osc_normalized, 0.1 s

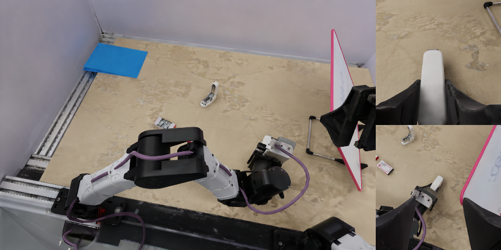R 175 -229 359, 85 30 -43, 34 -94 0, 62. L 261 -176 37, 96 -22 -16, -23 -97 -6, 29. Camera -123 1 711, 54 10 -84, 18 -98 0

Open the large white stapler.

[0.000, 0.000, 0.000, 0.000, 0.000, 0.000, -0.40, -0.011, 0.036, 0.022, 0.040, 0.122, 0.002, 0.49]
